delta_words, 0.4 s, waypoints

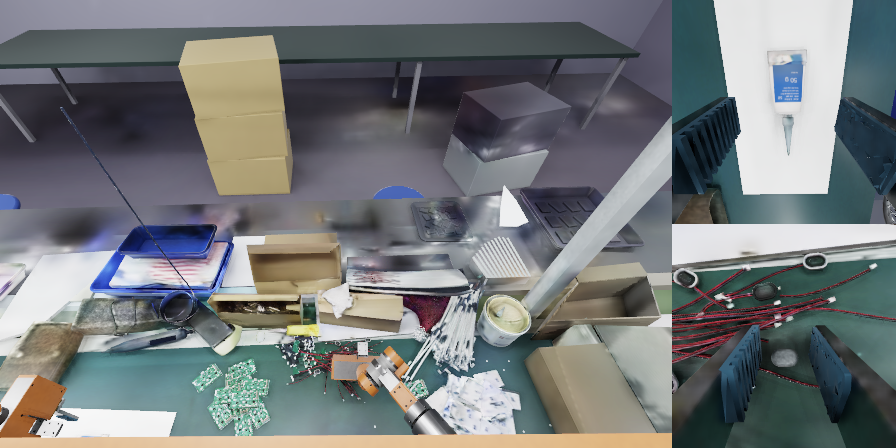R 69 937 351, 2 87 49, 100 0 -4, 31. L -627 854 152, 12 99 0, -4 0 -100, 61. Base. Camera 954, 0 73 69, 100 0 0

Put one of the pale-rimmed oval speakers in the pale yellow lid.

R down 1 close 31 L right 0 tipaway 0 open 1 B500500500
